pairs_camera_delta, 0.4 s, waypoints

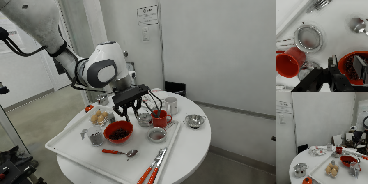R -27 115 695, 25 84 49, -90 38 -20, 32. Camera 585, -13 -89 -43

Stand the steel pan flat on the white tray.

position x=+86 y=+62 z=+49 rotation rx=-2.5 ry=-22.1 rz=-15.6 grip=+1
